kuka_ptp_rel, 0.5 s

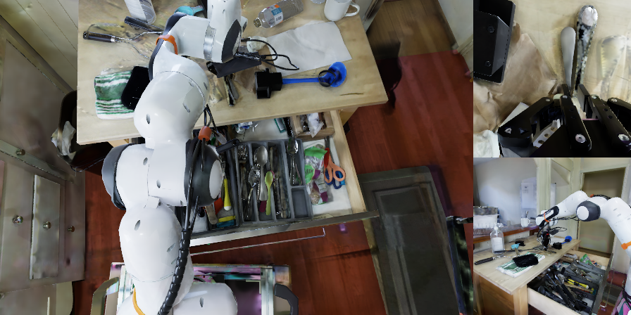R joints 9 39 -20 -81 13 116 -34, 709 -83 25, -3 0 -100, -34 94 1, 18. Camera 123 -124 933, 31 0 -95, 2 -100 0

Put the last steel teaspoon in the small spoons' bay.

PTP_REL {A1 0.16, A2 0.18, A3 -0.10, A4 0.21, A5 -0.12, A6 -0.11, A7 -0.01}
GRIP(18.3)
